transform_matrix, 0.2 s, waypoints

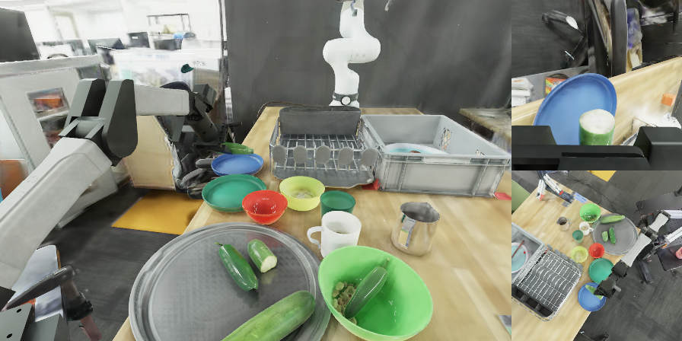R 495 467 90, 42 51 -75, 47 59 66, 32. Camera 242 -279 405, 37 81 -46, 90 -43 -5
matrix: -0.777 0.470 0.418 0.495 0.629 0.586 0.510 0.467 -0.005 0.660 -0.751 0.090; gripper: 0.032

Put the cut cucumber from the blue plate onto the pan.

matrix: -0.771 0.467 0.432 0.498 0.636 0.582 0.507 0.465 -0.015 0.666 -0.746 0.090; gripper: 0.021
